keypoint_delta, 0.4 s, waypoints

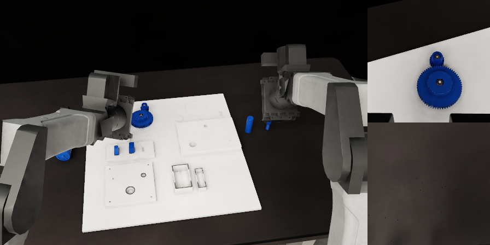R 226 657 657, -2 76 65, 100 0 3, 25. L -144 665 623, 16 63 76, 98 0 -20, 10. Camera 706, 0 71 70, 100 0 0

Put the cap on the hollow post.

R500518514495501501504500501 L501491514486524479506524475
